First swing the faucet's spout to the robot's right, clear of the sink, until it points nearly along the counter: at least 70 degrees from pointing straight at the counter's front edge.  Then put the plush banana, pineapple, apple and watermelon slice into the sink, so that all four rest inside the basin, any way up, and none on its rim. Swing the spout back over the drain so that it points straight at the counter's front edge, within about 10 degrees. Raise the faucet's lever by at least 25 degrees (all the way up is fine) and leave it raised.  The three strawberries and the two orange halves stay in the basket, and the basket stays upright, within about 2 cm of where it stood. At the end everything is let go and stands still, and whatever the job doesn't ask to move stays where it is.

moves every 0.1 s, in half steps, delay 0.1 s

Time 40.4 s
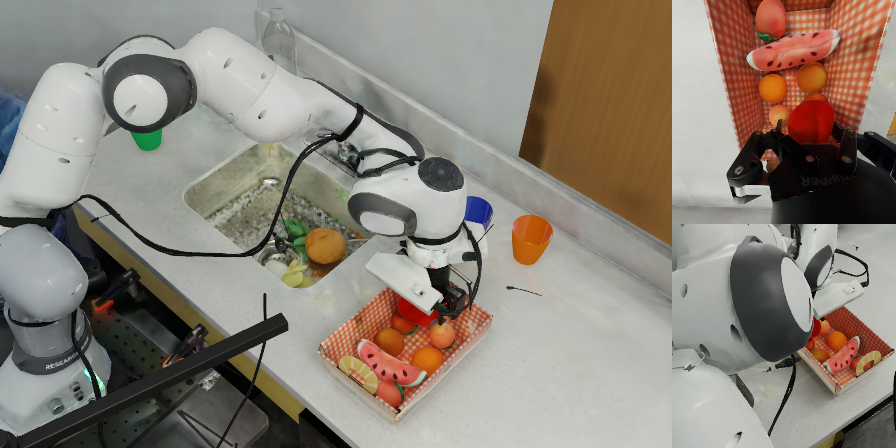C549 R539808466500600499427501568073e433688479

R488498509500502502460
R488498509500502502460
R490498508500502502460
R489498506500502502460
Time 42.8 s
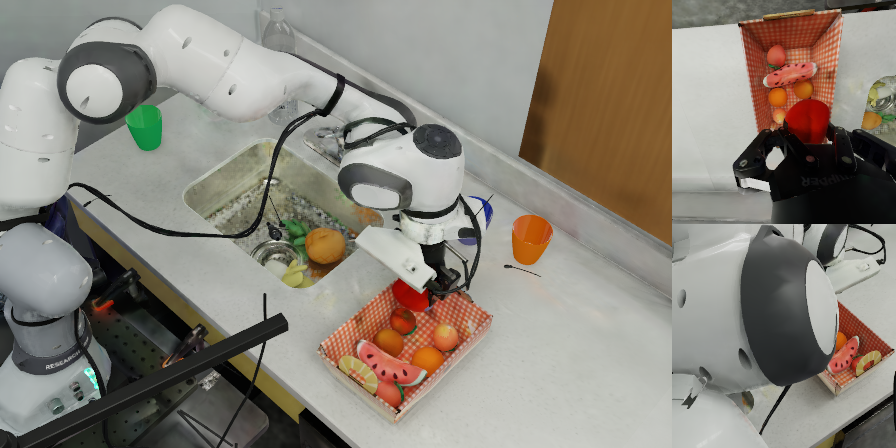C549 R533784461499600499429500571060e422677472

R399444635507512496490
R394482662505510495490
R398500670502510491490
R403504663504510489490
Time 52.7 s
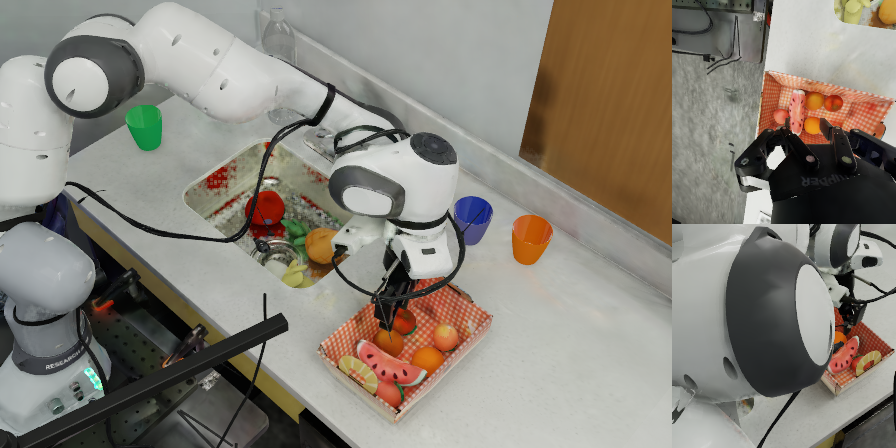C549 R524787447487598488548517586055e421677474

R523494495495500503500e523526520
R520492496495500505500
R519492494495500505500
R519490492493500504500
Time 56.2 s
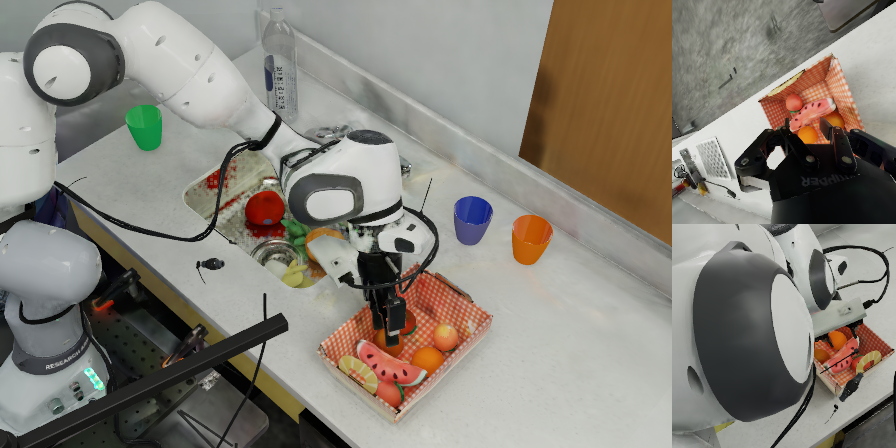C549 R520794442509591459466541585055e413674477

R525566472499494496500
R525568474499496496500
R525570474499496494500
R525570474497496495500
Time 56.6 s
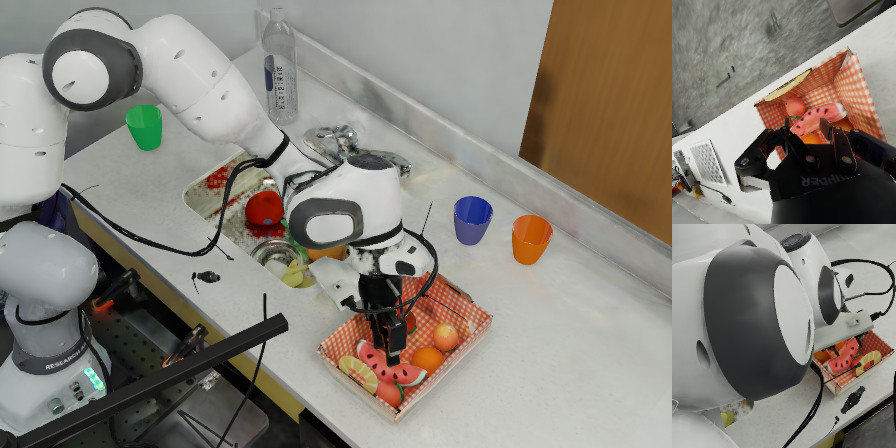C549 R521801438509591460465541584055e417676477

R525568476497496495500
R525566476
R524558480
R521560483
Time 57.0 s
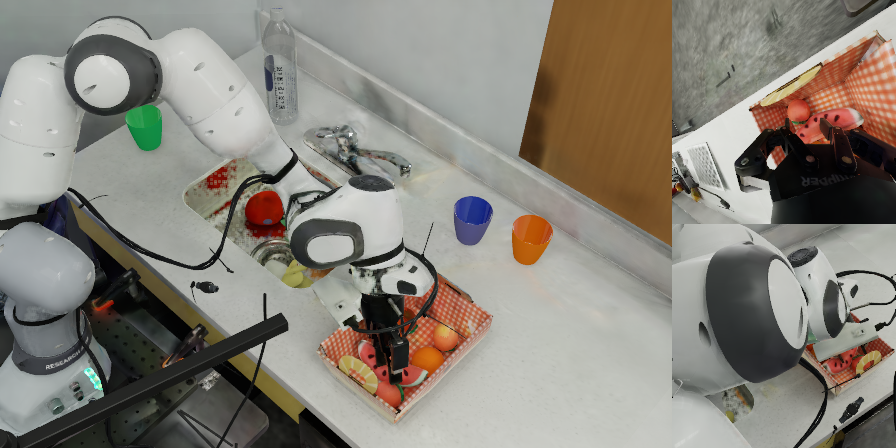C549 R523809434510591459465541584055e423681479

R519552492
R520538500
R522522505
R522512505
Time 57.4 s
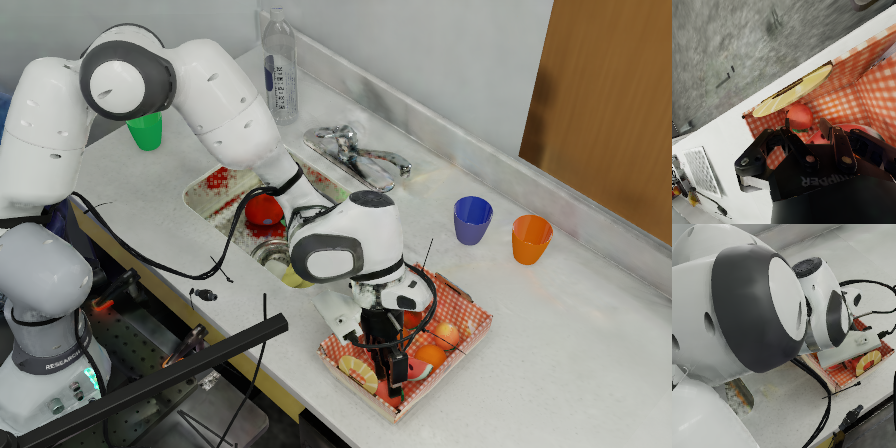C549 R522815431509591459465542584055e427684480

R522508505
R519508504
R515508503
R510508500
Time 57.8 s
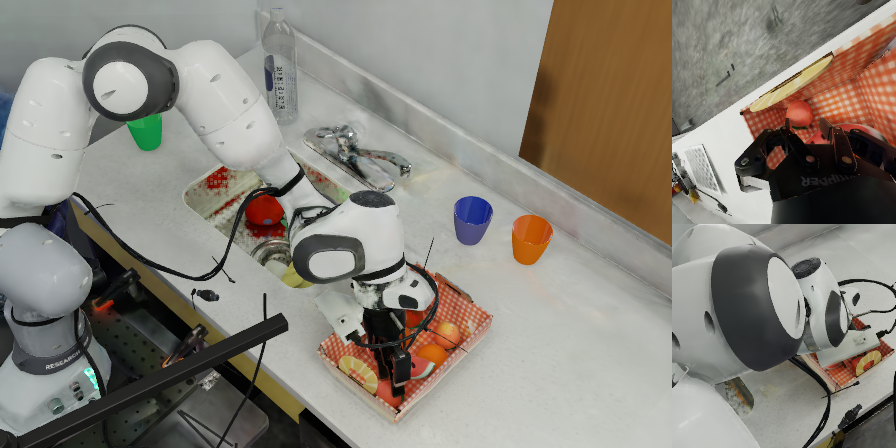C549 R524815432511591459465542584055e428684480

R506506499
R502504500
hold
hold
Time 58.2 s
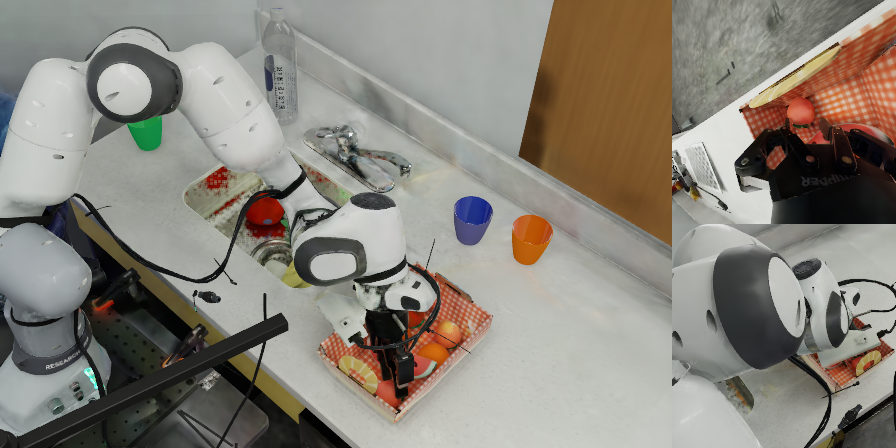C549 R525816432512590459465543583055e428685480

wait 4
R498502502500500502460
R498500502500500502460
R498500500500500502460
R500498498500500500460
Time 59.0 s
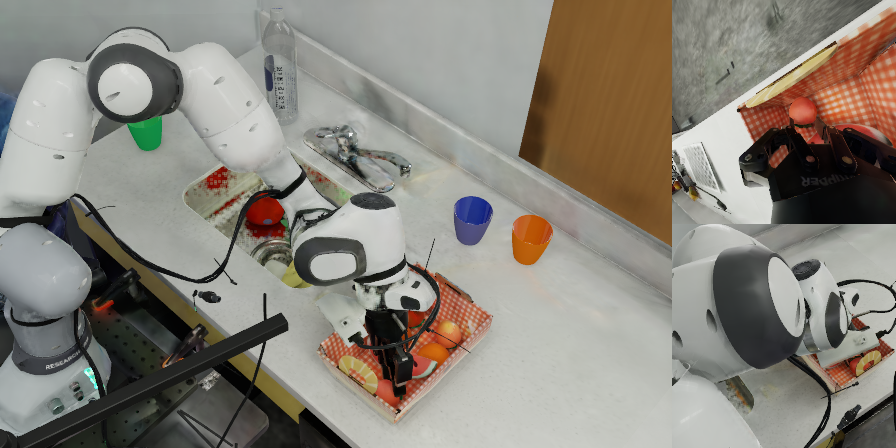C549 R525816432512590459464542583036e429685480

R498498498500502500469
R498498498500500500469
R498498498500500500469
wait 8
R498484502
R501470504
R504442509
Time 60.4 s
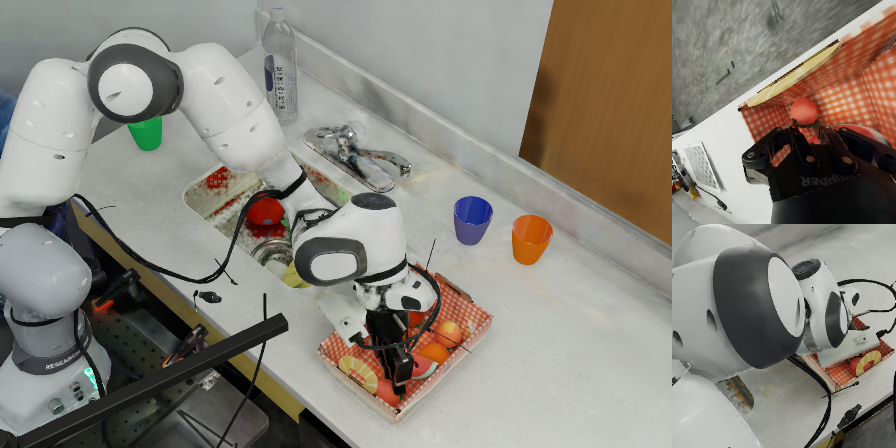C549 R526816432512590459465543583031e428685480

R508414517
R517374529503500503490
R527344539503498505490
R541328557502492510490
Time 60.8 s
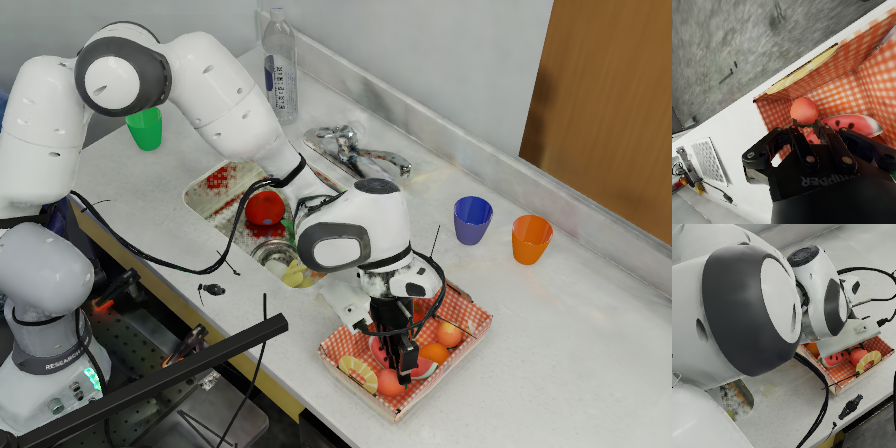C549 R528806433513590458465543583031e425682480

R551324567501486512490
R504354585505478515490
R454382596510472516490
R395426601514472517490
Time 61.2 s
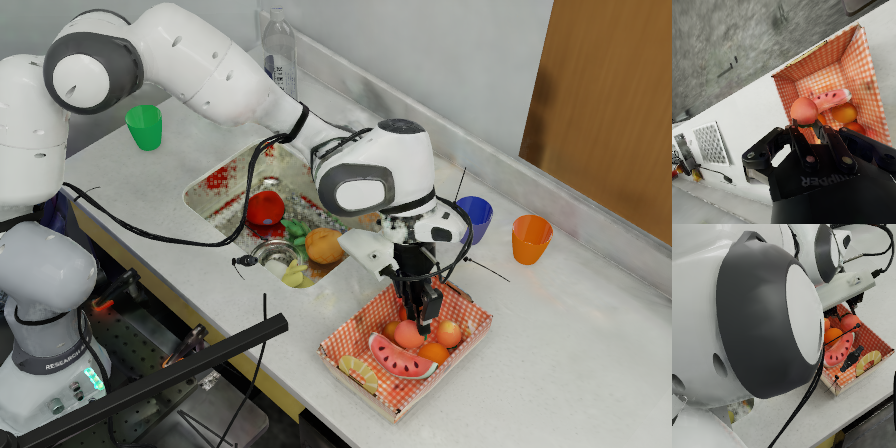C549 R533785444511592461457540581031e417675474

R355458605520472516490
R339484613522474516490
R335500624524476515490
R347506642524478515490
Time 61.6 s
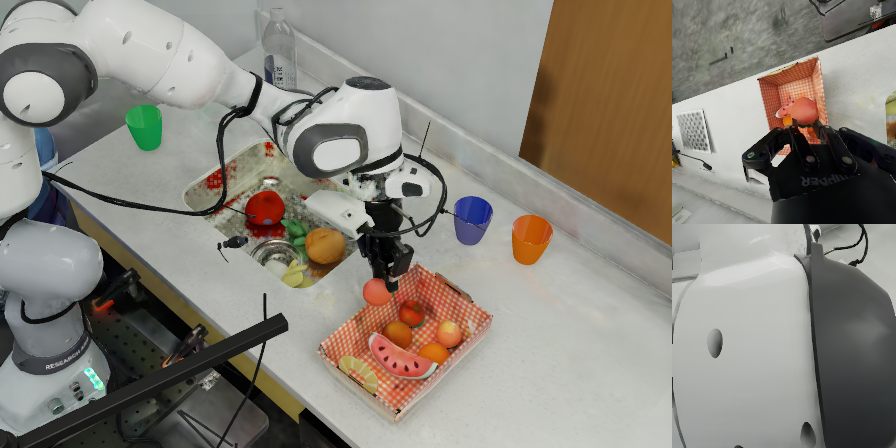C549 R518778459509594466442533575031e405666461

R363504649520478516490
R379500656516480515490
R392498653509480512490
R398500651505480511490
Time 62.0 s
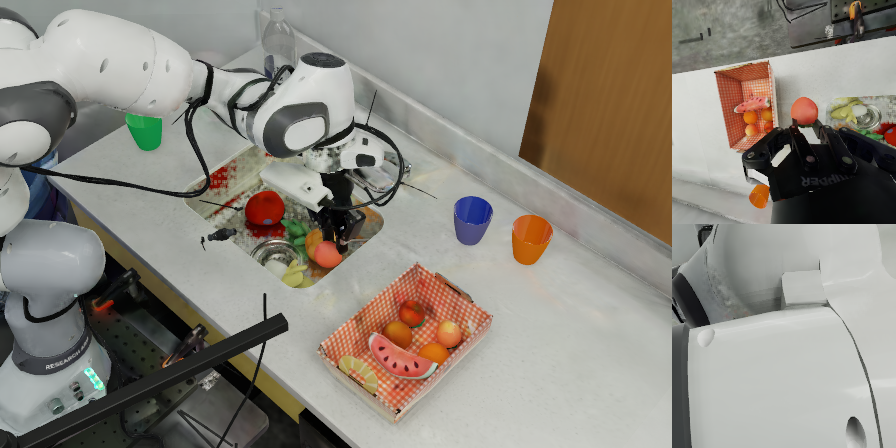C549 R497780483505597477430520569031e401662446

R402502650505482511490
R404502650503484514490
R407504647501484512490
R413506646499482513490
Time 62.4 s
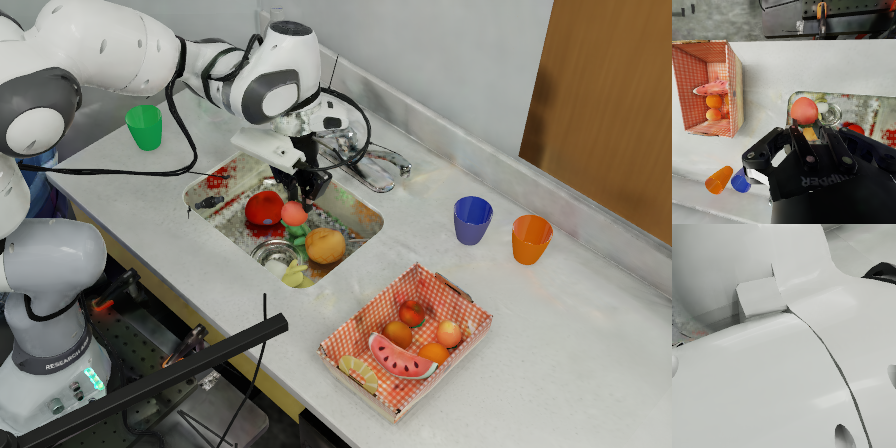C549 R481782507500598482421511561031e399662449

R420504649498478511490
R424504650496478511490
R427506651496476511490
R428520649496474511490
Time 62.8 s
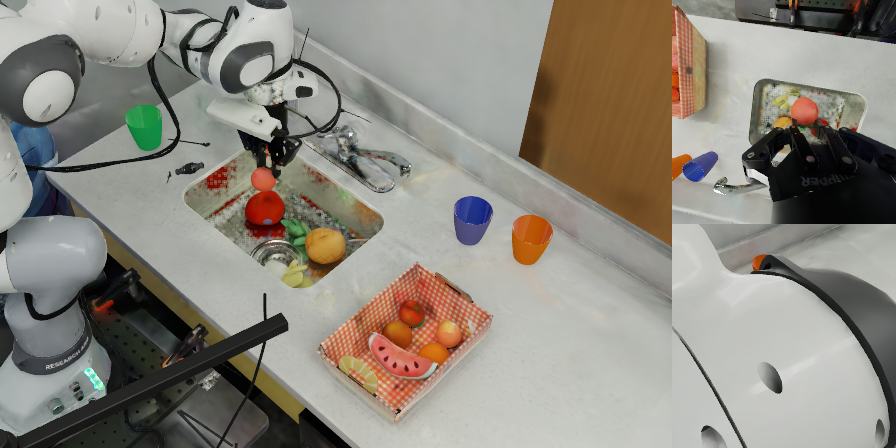C549 R465783530495599486415503552031e396663461

R430536646497472513490
R443580613497472513490
R455618584497472513490
R478654538496474511490e484572633
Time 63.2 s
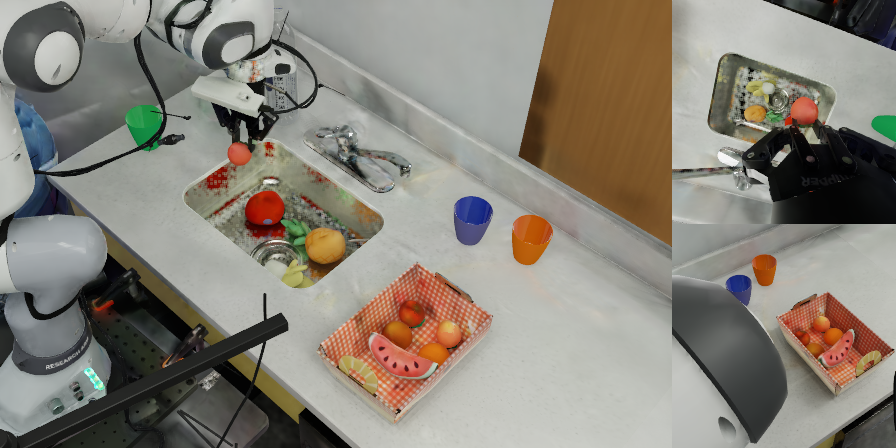C549 R452790551488598487408494539031e392668477

R496676511499478506490e494578624
R504684491498486502490
R500686482500492500490
R496678480
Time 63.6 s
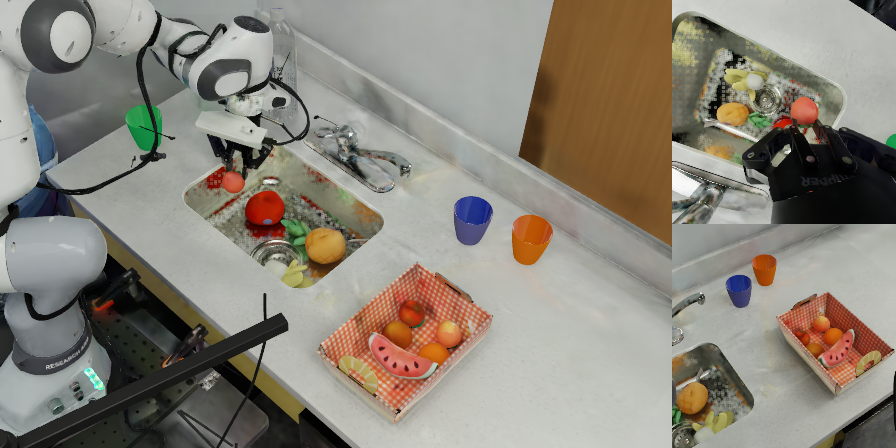C549 R447815552484598485405489530031e390678494

R492668481
R493642487
R496620491
R499594496
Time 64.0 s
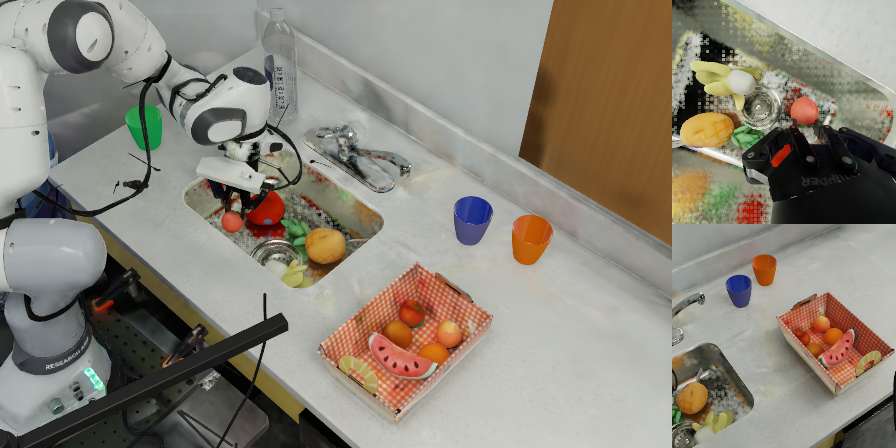C549 R444840548484597484405489529031e392689505

R500576502
R504558509
R506546511
R509528514
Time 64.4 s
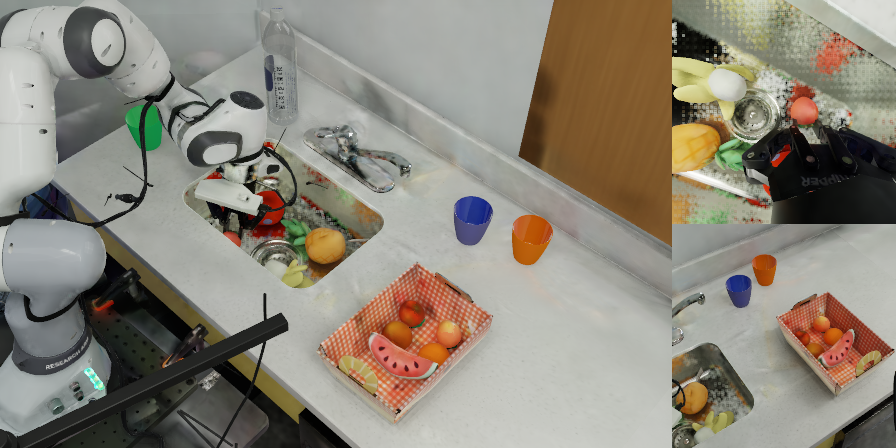C549 R442851545485597484405490529031e394696510

R509516514
R509508514
R507504515
R507504515
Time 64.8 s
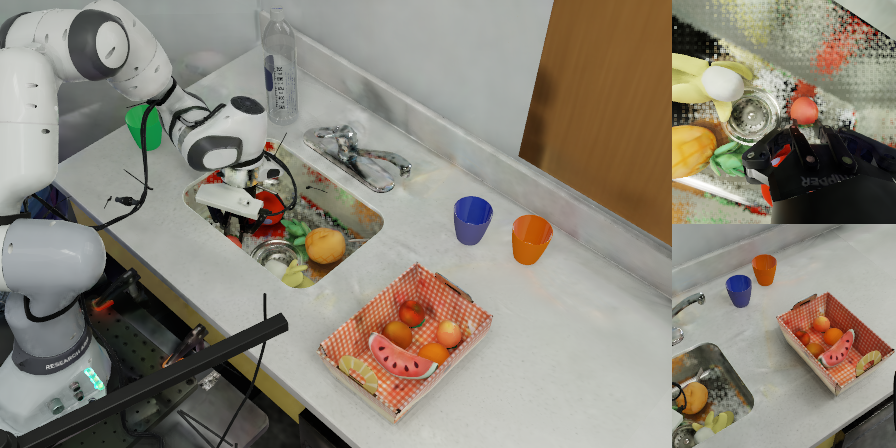C549 R443854545485597484405490529031e394698512

R507504515
R506504511
R506504507
R502504502
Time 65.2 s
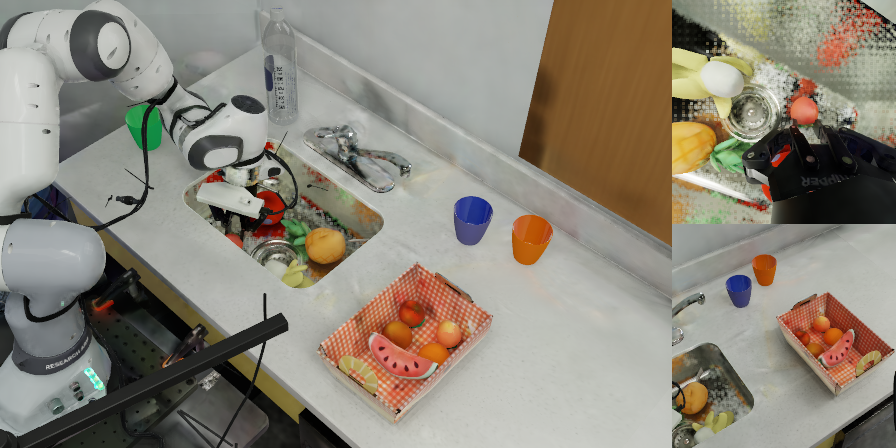C549 R443854547485598485405490529031e395698512

R502502500
hold
hold
hold
R500498500500500500528
